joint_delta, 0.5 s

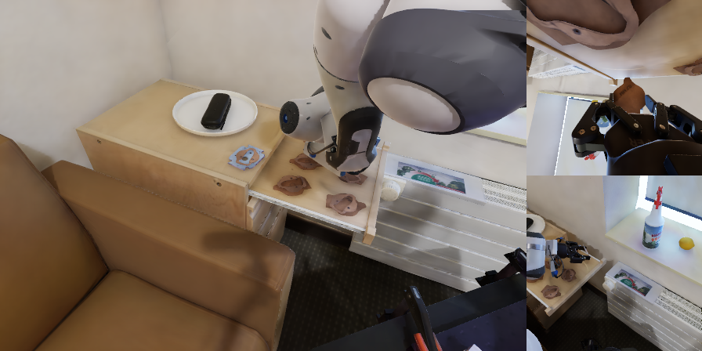R joints 51 71 -44 -100 -40 144 130, 652 -55 17, 32 -84 -44, 92 38 -5, 73. Camera 45 432 492, 70 -21 -68, -24 -97 5

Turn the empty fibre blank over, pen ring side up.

R507500513499520508522484
